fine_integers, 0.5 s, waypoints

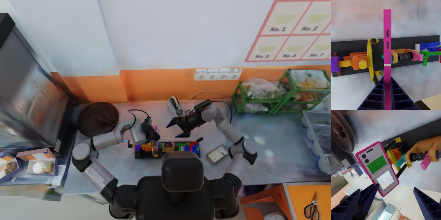R 400 -24 250, 0 70 -71, -46 -63 -62, 88. L 363 89 218, 25 -27 -93, -10 -96 26, 10. Camera -100 49 1320, 53 -3 -85, -5 -100 1
39995,-2351,24975,-23037,5699,2292,8800,36288,8898,21751,28440,-885,3875,1020

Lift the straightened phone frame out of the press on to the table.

42815,3997,23122,-23363,2402,-1234,8841,39374,10729,22159,24101,-636,2785,0
